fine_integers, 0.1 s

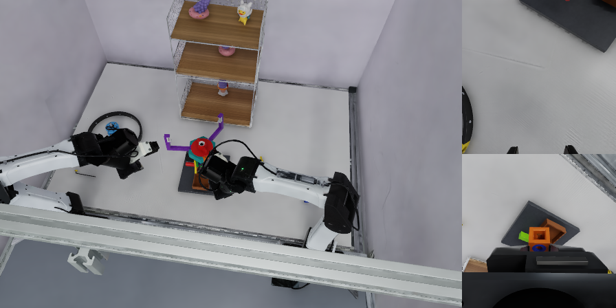R 138 -80 179, 38 28 -88, -57 82 1, 22. L 179 208 164, 41 -23 -88, -80 -56 -22, 30. Camera -390 -180 1202, 53 7 -84, 15 -99 1
13777,-7965,17929,-7953,25464,2105,2208,17916,20839,16369,26630,-14653,7666,2997

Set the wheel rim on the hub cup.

12975,-7724,17908,-6006,25885,1096,0,20110,23873,17335,27087,-15908,6341,2982
